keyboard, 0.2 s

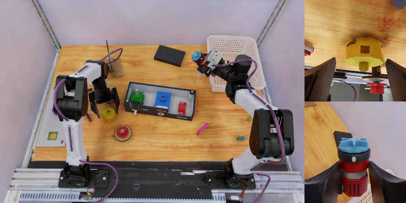R 215 734 629, -72 8 68, 54 -54 64, 44. L -216 943 480, 7 96 -27, 95 2 30, 84. Camera 974, 0 87 50, 100 0 0

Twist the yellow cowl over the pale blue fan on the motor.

R> x44
